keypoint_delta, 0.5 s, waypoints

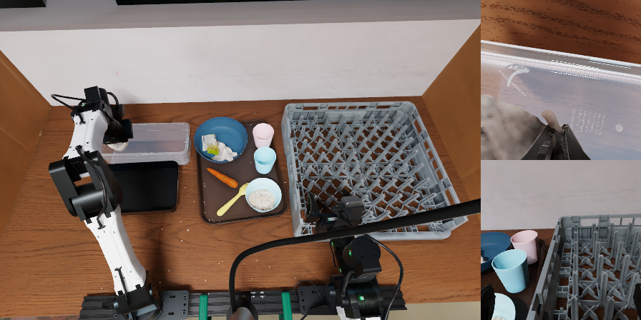R 225 649 263, -12 8 99, 99 7 12, 91. L -419 756 530, -9 94 34, 98 2 20, 5. Camera 849, -1 87 50, 100 1 0

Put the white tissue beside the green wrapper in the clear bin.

R500500500 L496528498502505486512506488
